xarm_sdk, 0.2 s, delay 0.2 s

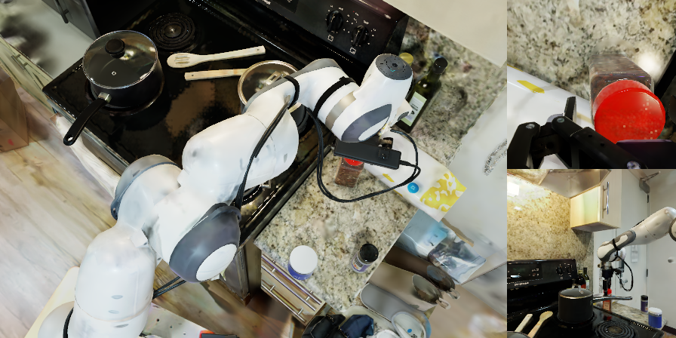R 639 -283 47, -2 1 -100, -14 99 1, 88. Camera 77 -267 1003, 40 19 -89, 40 -92 -1
arm.set_servo_cartesian([639.2, -282.9, 46.9, 179.3, -1.2, -172.1])
arm.set_gripper_position(850)

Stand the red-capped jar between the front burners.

arm.set_servo_cartesian([640.9, -281.5, 32.3, 180.0, 0.1, -172.0])
arm.set_gripper_position(846)
